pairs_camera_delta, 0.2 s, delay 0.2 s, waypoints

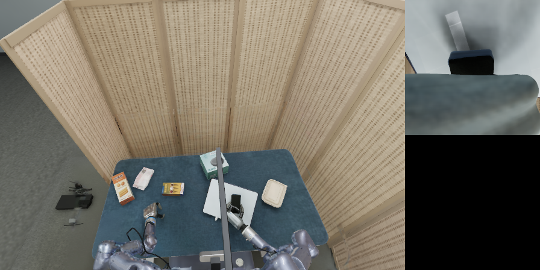R 198 416 1168, 32 -33 89, -95 -17 28, 54, tips -27 90 123, -42 136 140, -45 75 100, -54 73 77, -71 74 70. L -254 484 1242, 58 32 74, -48 -60 64, 37, tips -2 93 119, 15 125 148, 22 79 88, 35 79 70, 53 83 64. Camera 1276, -3 -68 -74

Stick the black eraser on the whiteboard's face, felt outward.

R: position x=-5 y=+3 z=+7 rotation rx=-1.1 ry=-1.0 rz=-0.4 grip=-24 thumb thumb_x=+0 thumb_y=+0 thumb_z=+0 index index_x=+0 index_y=+0 index_z=+0 | L: position x=-1 y=+0 z=+0 grip=-1 thumb thumb_x=+0 thumb_y=+0 thumb_z=+0 index index_x=+0 index_y=+0 index_z=+0
